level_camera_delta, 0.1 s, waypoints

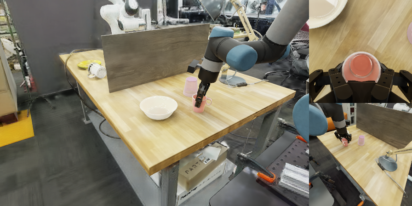R 188 396 709, -16 98 7, 40 0 91, 55. Camera 441, -1 49 87, 100 2 0

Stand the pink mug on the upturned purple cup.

R500483500499500499460
